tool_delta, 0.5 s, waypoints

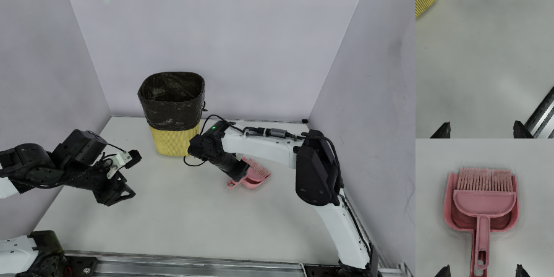R 116 559 465, 44 80 40, 69 -2 -72, 55. L -229 500 344, 44 83 35, 63 0 -78, 60. Camera 682, 1 66 75, 100 -2 0

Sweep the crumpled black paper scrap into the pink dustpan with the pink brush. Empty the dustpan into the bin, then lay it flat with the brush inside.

R502499494501500500501
